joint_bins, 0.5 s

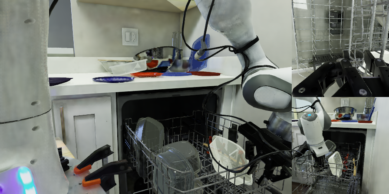R joints 4 54 -21 -103 61 138 -49, 570 -132 -255, 5 31 -95, 21 93 31, 31. Camera 2 -328 93, 59 78 -20, 80 -60 0

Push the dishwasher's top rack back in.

144 127 135 128 132 137 143 94
